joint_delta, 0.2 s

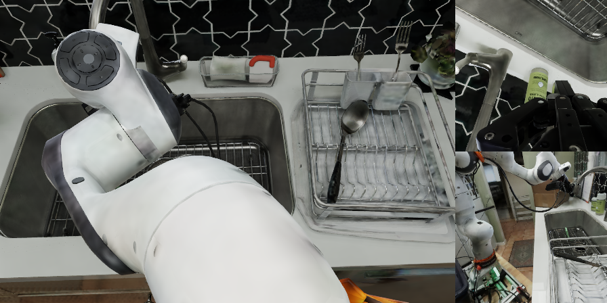R joints 12 -5 -31 -121 -14 153 2, 628 -229 228, 52 -26 -82, 25 96 -14, 2. Camera 138 -32 778, 37 -38 -85, -74 -67 -2

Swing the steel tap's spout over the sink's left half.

R474503505540422525666498
